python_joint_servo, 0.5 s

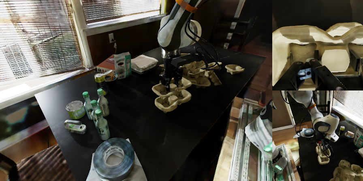R joints 5 14 -16 -142 11 143 4, 407 -77 123, -20 8 -98, 38 92 0, 56. Camera 199 506 540, 50 -64 -58, -80 -59 -4
arm.servo_j([0.090, 0.253, -0.276, -2.482, 0.189, 2.499, 0.064])
arm.gripper.move(0.056)

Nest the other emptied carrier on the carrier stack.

arm.servo_j([0.031, 0.396, -0.220, -2.473, 0.261, 2.613, -0.058])
arm.gripper.move(0.016)
